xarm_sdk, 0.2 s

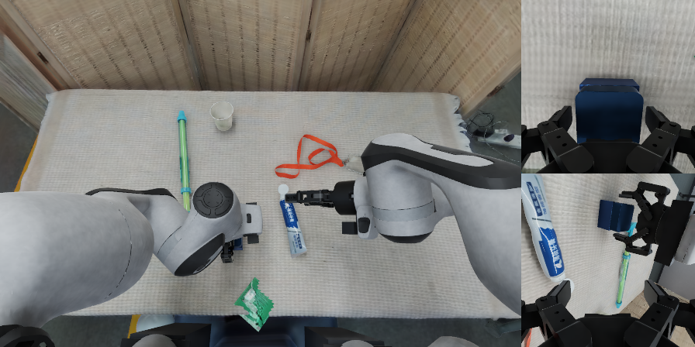R 384 -92 155, 14 79 -60, -18 61 77, 85. L 314 83 38, 1 2 -100, -100 -9 -1, 85. Camera 154 -5 846, 40 1 -92, 2 -100 0
right.set_servo_cartesian([384.4, -92.5, 155.3, 127.8, 13.3, -179.8])
right.set_gripper_position(848)
left.set_servo_cartesian([313.9, 83.2, 38.1, -179.6, 0.9, -85.1])
left.set_gripper_position(849)

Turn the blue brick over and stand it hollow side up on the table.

right.set_gripper_position(849)
left.set_servo_cartesian([314.2, 82.3, 36.1, -179.9, 0.5, -85.0])
left.set_gripper_position(850)
